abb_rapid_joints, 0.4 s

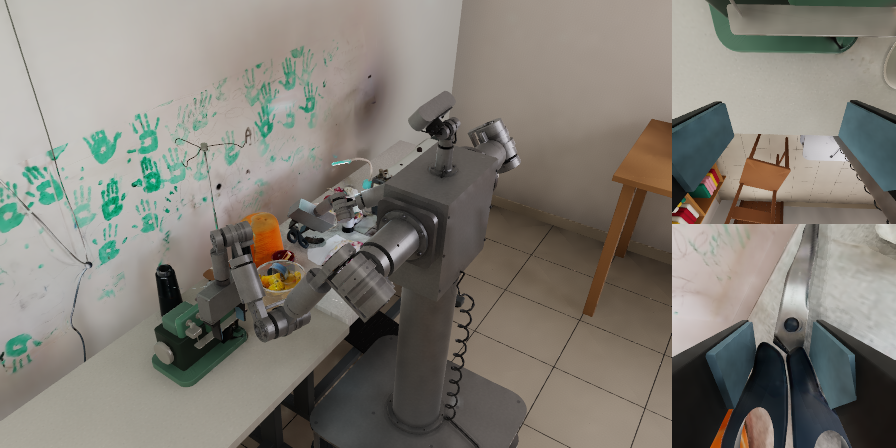R joints 145 -107 23 20 6 -41 -61, 651 -189 48, 69 -1 -73, -61 -56 -56, 40. L joints -122 -87 106 -109 -15 140 -25, 384 424 172, -3 2 -100, 3 -100 -2, 82. Camera -546 1206 1314, 49 -67 -56, -81 -59 0
T_ROB_R: MoveAbsJ [145.1,-106.9,22.7,19.6,6.2,-40.6,-60.8], vmax, fine, tool0;
T_ROB_R: g_MoveTo 40.3;
T_ROB_L: MoveAbsJ [-122.2,-87.3,105.6,-108.8,-15.3,140.1,-25.0], vmax, fine, tool0;
T_ROB_L: g_MoveTo 82.0;

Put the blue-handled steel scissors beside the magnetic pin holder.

T_ROB_R: MoveAbsJ [145.4,-108.1,22.3,16.4,6.5,-38.7,-60.5], vmax, fine, tool0;
T_ROB_R: g_MoveTo 0.0;
T_ROB_L: MoveAbsJ [-122.4,-87.5,105.7,-108.7,-15.3,140.1,-25.1], vmax, fine, tool0;
